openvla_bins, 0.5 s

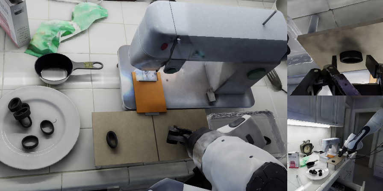R 103 88 696, -16 -10 98, -97 -20 -17, 54. Camera 709, 25 -43 -87

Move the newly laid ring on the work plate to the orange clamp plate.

128 128 128 128 128 128 41
